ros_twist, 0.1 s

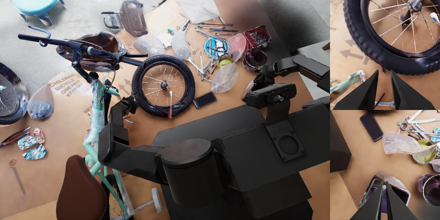R 313 -400 195, 14 34 -93, 91 -42 -2, 6. L 446 320 93, 42 -41 -81, -74 -67 -4, 29. Camera 36 256 1075, 29 -10 -95, -31 -95 0

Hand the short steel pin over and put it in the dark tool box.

right_twist: {linear: {x: -0.032, y: -0.064, z: -0.017}, angular: {x: -0.13, y: 0.09, z: -0.09}}
right_gripper: {position: 0.000}
left_twist: {linear: {x: -0.008, y: 0.017, z: -0.033}, angular: {x: -0.01, y: 0.00, z: 0.12}}
left_gripper: {position: 0.030}
